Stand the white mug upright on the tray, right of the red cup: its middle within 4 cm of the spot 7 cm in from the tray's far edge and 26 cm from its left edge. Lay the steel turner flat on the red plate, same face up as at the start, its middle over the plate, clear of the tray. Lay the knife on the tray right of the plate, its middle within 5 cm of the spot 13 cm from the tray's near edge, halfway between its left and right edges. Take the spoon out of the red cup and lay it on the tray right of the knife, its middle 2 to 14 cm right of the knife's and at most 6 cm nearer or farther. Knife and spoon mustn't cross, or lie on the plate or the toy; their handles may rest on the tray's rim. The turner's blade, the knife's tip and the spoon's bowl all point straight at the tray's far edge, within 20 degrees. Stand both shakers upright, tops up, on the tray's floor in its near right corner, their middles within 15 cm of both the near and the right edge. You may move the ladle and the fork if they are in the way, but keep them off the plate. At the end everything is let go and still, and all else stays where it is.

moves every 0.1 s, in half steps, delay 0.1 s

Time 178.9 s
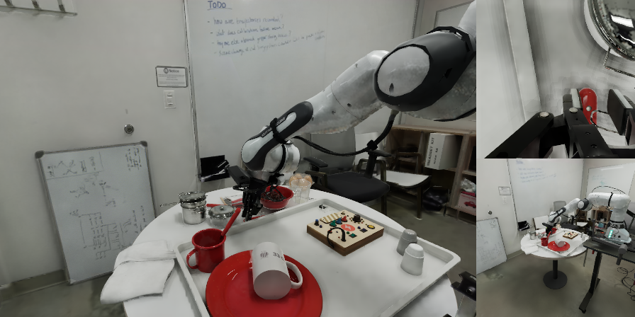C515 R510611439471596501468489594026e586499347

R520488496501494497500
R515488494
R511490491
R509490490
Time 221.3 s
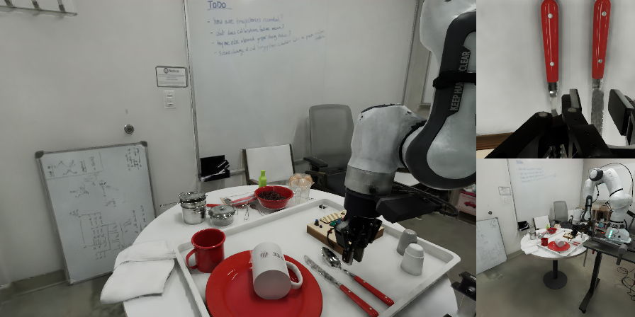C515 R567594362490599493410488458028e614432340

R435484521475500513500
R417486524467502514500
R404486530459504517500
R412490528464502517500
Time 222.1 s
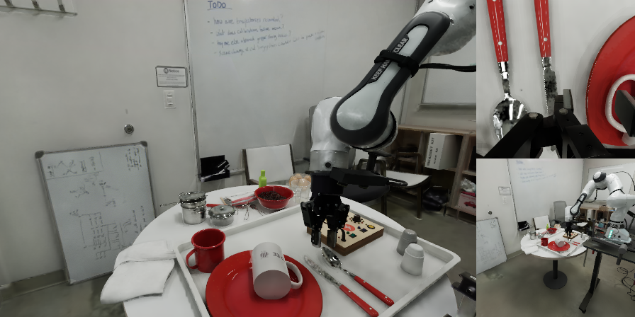C515 R552588366488593465409476466039e628442348

R393486534455506521500
R408488530461506521500
R398488536459506522500
R389488536455508521500
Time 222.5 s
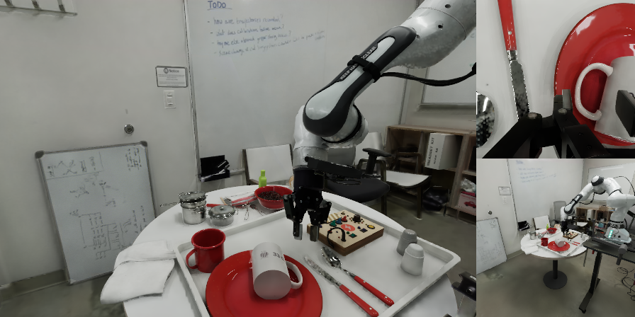C515 R542586369485584448409468475040e627453353

R403488532461506521500
R398488536461508521500
R402490535462508523500
R404488536462508523500
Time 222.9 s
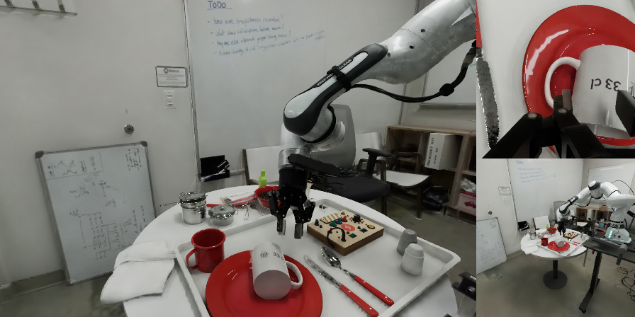C515 R533585371482575436409463482040e623463357

R421490533472506521500
R428492530475508519500
R434490528477508518500
R438486528478508520500
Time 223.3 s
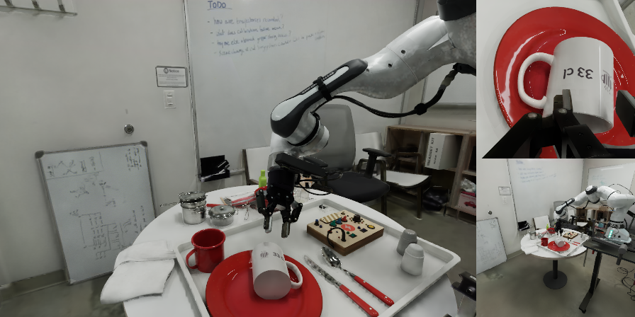C515 R525585373480565426409459489040e616475358

R443484528480508519500
R444486528482508519500
R448486526484508518500
R449486524484508518500e458554492
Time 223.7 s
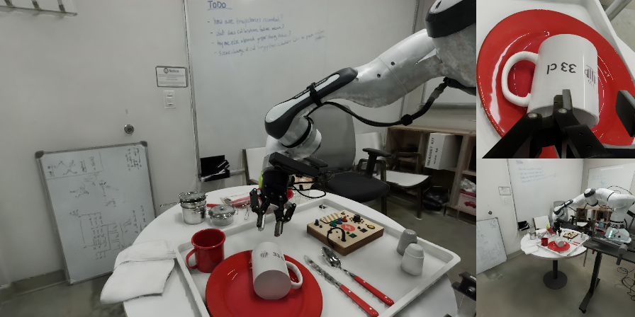C515 R521585375478559422410457493040e611481358

R449486524484508518500e457552490
R457488522487506516500
R464492524492506516500
R472492521495506515500
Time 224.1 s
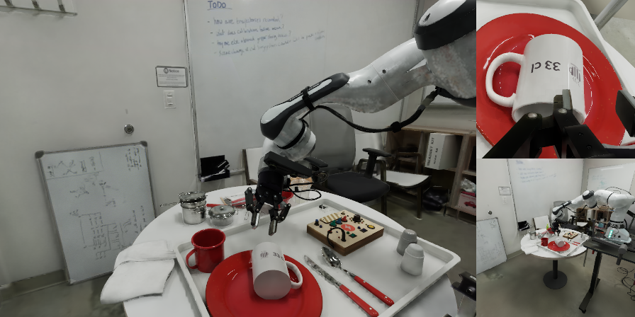C515 R518584375477554419410456496040e607486357

R478492520495506515500
R482490519495506515500
R482490519497506514500
R485494515499504513500
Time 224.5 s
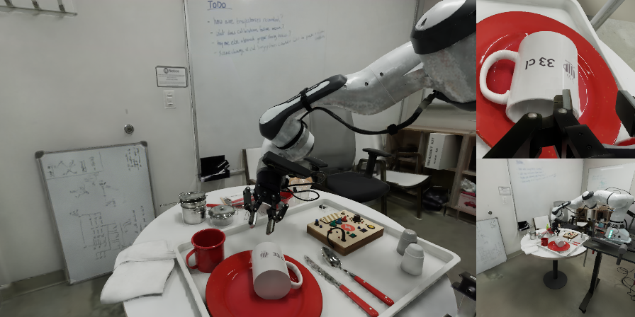C515 R516583376474553419411454498040e606487357

R489498509499502509500
R493500503
R496500500
hold
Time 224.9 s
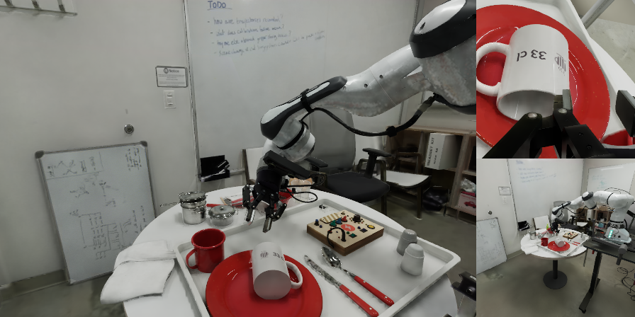C515 R515583378471551419413450499040e606489357

hold
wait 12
R500520496
R499540492
R496560486
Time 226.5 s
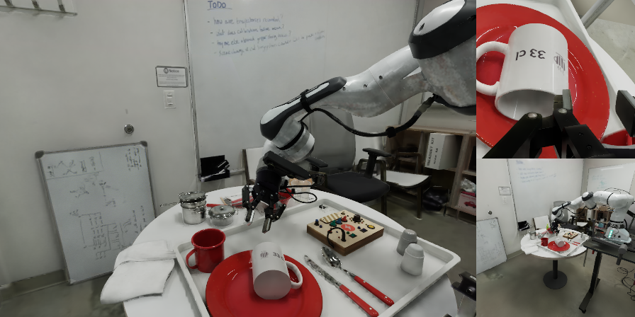C515 R515584378471551419413450499040e606490357

R492574482500502500500
R484574477
R477570475e474524489
R473560472e475512491
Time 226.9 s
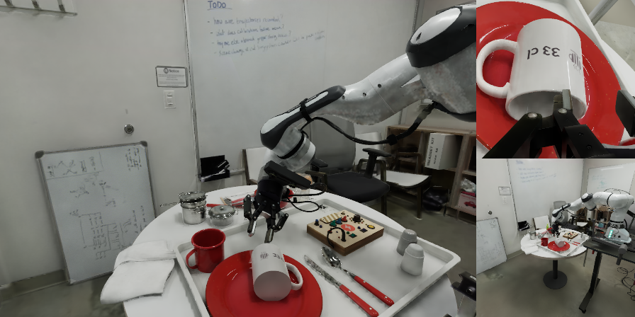C515 R516591374472550418413451501040e605492356

R472550469505502502500
R474534474505502502500
R479524481
R486518488
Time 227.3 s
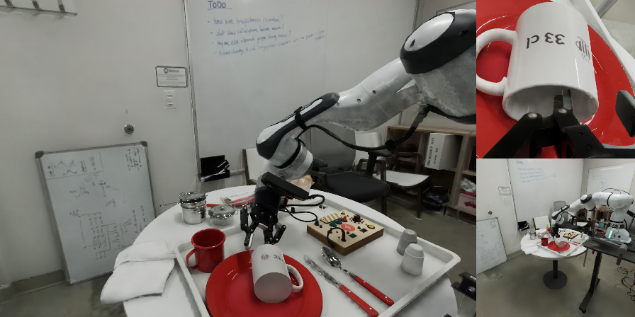C515 R513596370472551418413452500040e602494355

R491514493
R491512495e490490498
R492512497e490490498
R492512497503502503460
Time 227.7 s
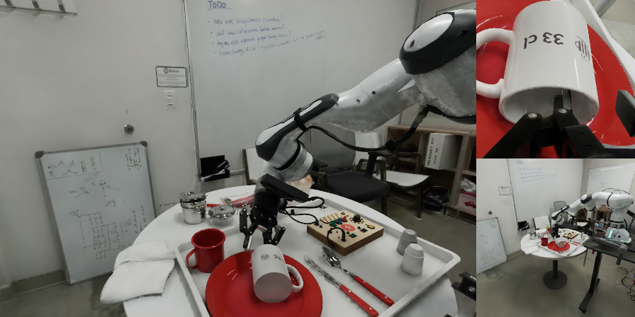C515 R513597369471550418413451501040e602494355

R493510499505500502460
R495504498504500500463
R497502497503500501472
R499500498502500499482
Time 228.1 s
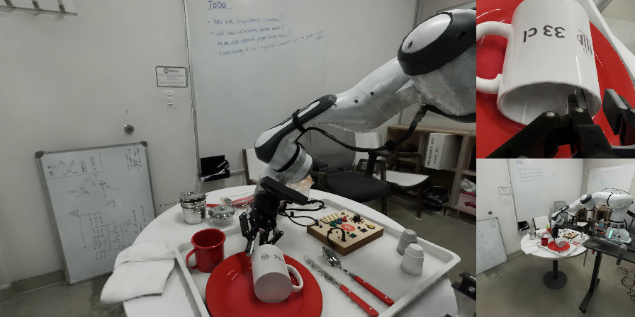C515 R512598369470551419413450501009e601493355

R502498499500500500491
R502500499500500500493
R502500499500500500493
R502500499500500500493
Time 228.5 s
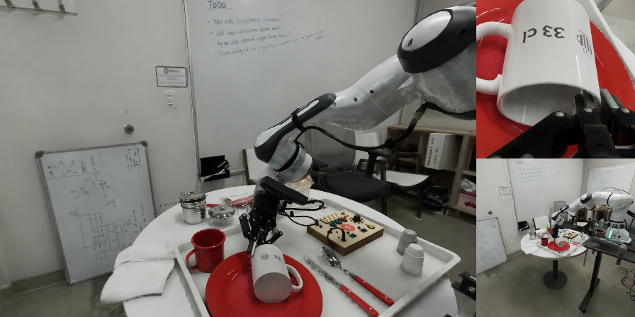C515 R512598369470551420413450500007e601492355

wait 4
R502484499
R502468499
R502440499
R500414500
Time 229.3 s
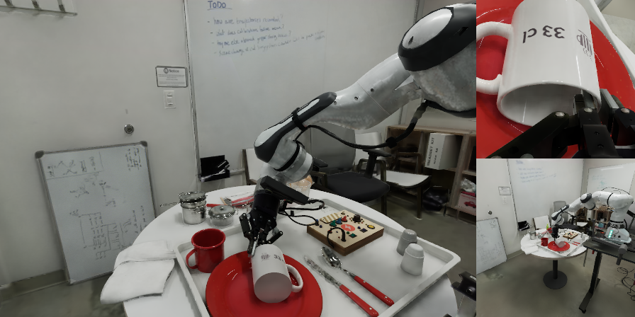C515 R512597369470552420413450500007e602489355

R497390499
R497376497
R497400493
R498432490495502498493
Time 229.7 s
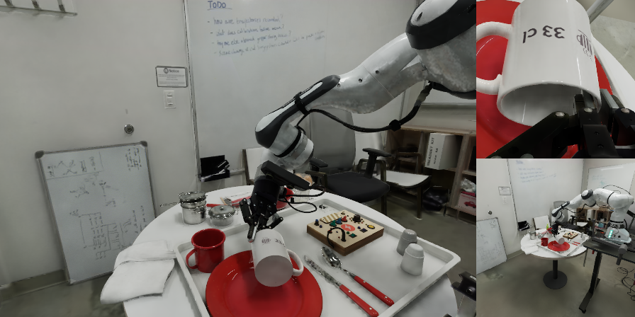C515 R512584370471553420414449498007e604481356

R497460488494502496493
R493476488492504497493
R490482491492504497493
R490482496493504499493
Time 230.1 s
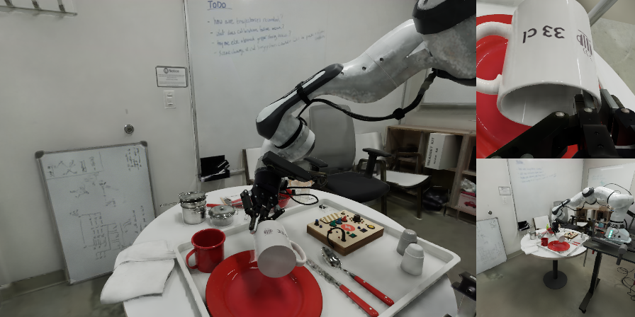C515 R513581369472553420414450497007e605477356

R489480500496504500493
R492484501e497496499
R496490500
R500496500
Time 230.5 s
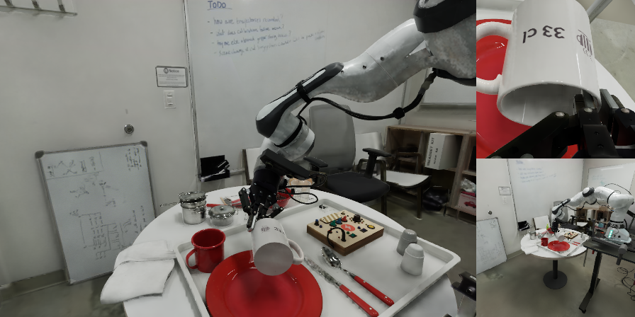C515 R511579369470551420414450501007e606477357

R504498500
R504500500
R504500500
R505500502
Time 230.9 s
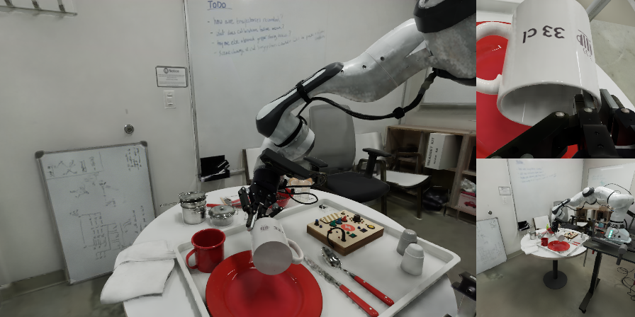C515 R512579369470551419414450501007e606477357

R503502501
hold
hold
hold
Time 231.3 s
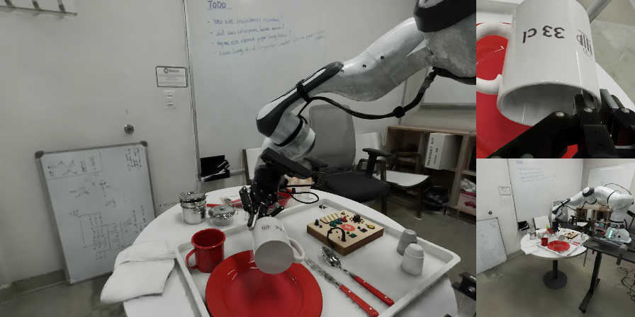C515 R512579369470551419413450501007e605476356

hold
hold
hold
hold
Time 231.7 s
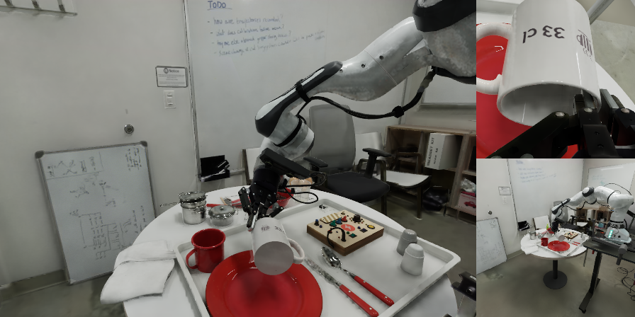C515 R512579369471551419413451500007e605476356

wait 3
R496498517515500500493
R495494530532500499493
R494492542548500500493
R500490541555498496493
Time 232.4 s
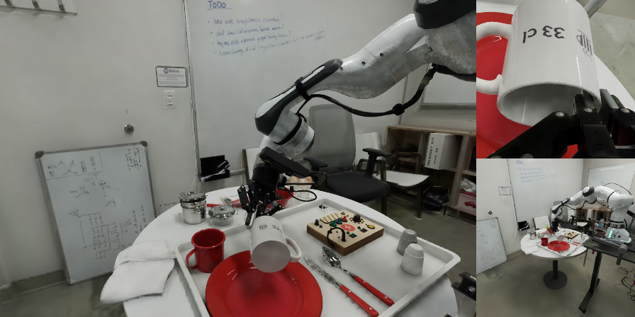C515 R510579372469556423414449498007e605473356

R507490536559496495493
R512492534560496494493
R514496533560496494493
R516496532560496494493
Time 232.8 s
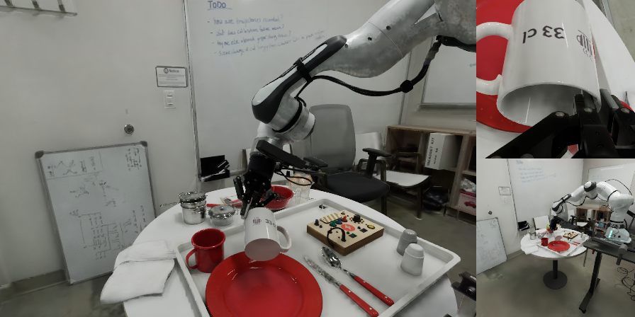C515 R508577381468576444414452485007e605460353

R514496533560496494493
R513496536562496493493
R510496535562498493493
R507494536560498494493
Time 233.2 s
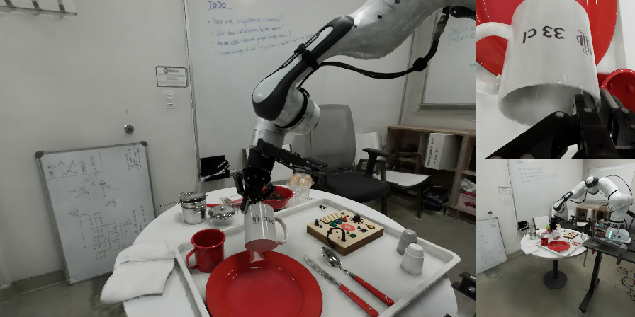C515 R508577387469588464413458473007e604451349

R504494535560500494493
R501492534559500497493
R499492535559500497493
R496492532559500497493
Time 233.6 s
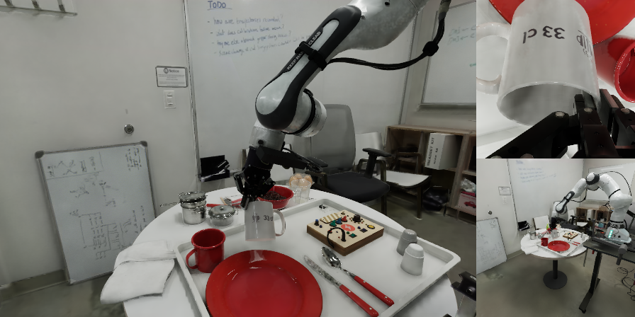C515 R509577396471595494412471462007e598444343

R492494532558498499493
R488494529558498499493
R485496526557498502493e391496420
R483500522557496502493
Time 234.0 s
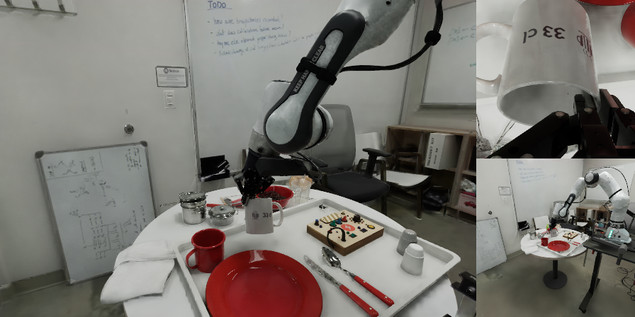C515 R509577403473594519411483457007e588441336

R481508517555496503493
R479518513555494503493
R479542507538494503493
R482564503523494503493
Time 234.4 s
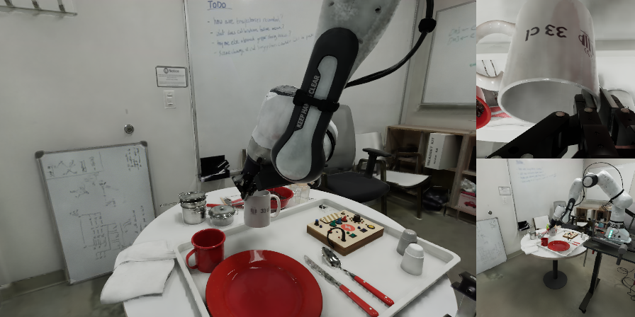C515 R508575409474585547411498455007e570444321

R487562499510494504493
R492562506506494504493
R490558506504494505493
R486556502503494503493
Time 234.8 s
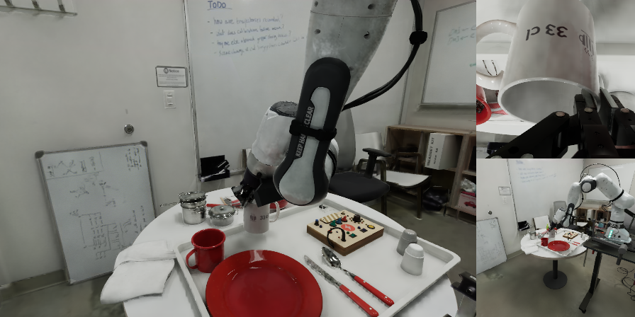C515 R509581409475583550411501454007e563451318

R481556497502494506493
R482554494502494506493
R482548493502494506493
R484548492502494504493
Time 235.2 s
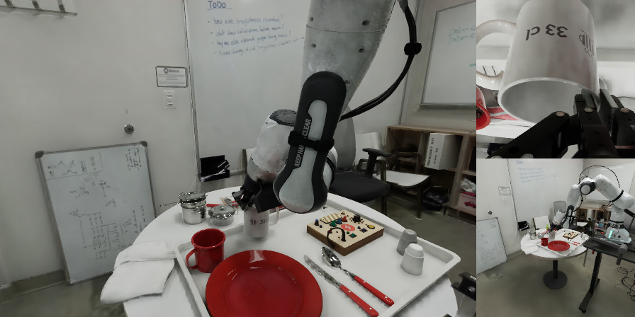C515 R509585410475583550411501454007e562454318

R484546492502494504493
R484546492500494504493
R485544489500494506493
R485538489500494506493
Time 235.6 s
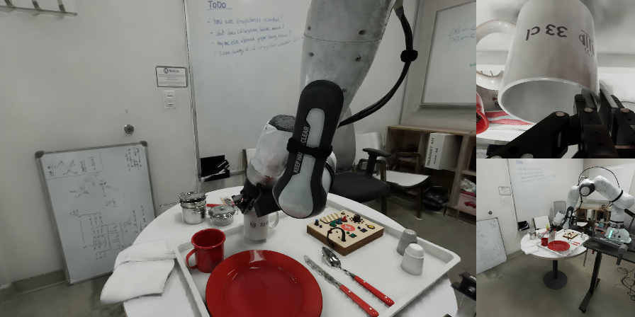C515 R508588410475583550411501454007e561456319

R486534488500494506493
R487532490500494504493
R487530490500494504493
R487528490500494504493
